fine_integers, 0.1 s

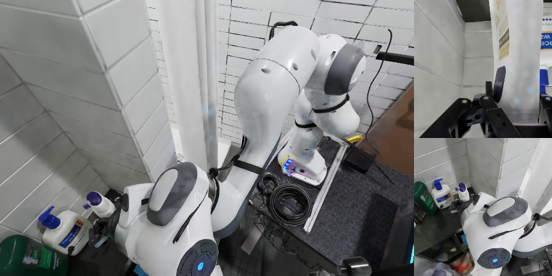R 298 703 335, 82 11 -56, -13 99 0, 39. Camera -18 690 838, 40 -50 -76, -78 -62 0
29838,70288,33513,-1414,21606,768,3851

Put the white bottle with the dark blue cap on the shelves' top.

33638,70634,31720,-428,19745,282,66
